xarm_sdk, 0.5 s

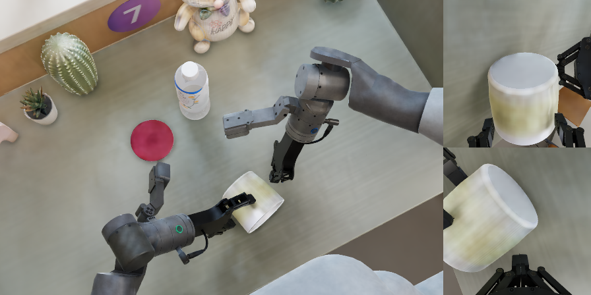R 282 -137 44, -30 43 -85, 82 -33 -46, 0. L 251 -44 73, -6 -77 -64, 23 -64 74, 72. Camera 146 47 1149, 21 -11 -97, -45 -89 0
right.set_servo_cartesian([282.0, -137.5, 43.8, -151.4, -14.9, 60.4])
right.set_gripper_position(0)
left.set_servo_cartesian([251.3, -43.9, 73.0, 131.0, 12.6, 6.0])
left.set_gripper_position(844)

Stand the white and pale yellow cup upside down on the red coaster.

right.set_servo_cartesian([278.0, -125.1, 53.7, -151.5, -15.0, 60.7])
left.set_servo_cartesian([254.3, -57.9, 79.0, 130.6, 12.6, 5.9])
left.set_gripper_position(849)
